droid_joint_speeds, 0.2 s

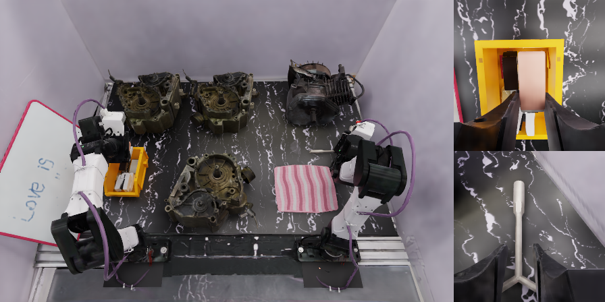R joints -15 105 28 56 12 5, 396 -452 35, 83 -45 -34, -47 -88 0, 29. L joints 18 70 52 -35 11 16, 292 371 130, 62 -1 -78, -3 -100 0, 25. Camera -183 18 949, 51 0 -86, 0 -100 0

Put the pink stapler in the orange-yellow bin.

[0.02, 0.20, -0.02, 0.26, 0.03, 0.00, 0.67, 0.03, 0.06, -0.34, 0.40, 0.02, 0.03, 0.88]
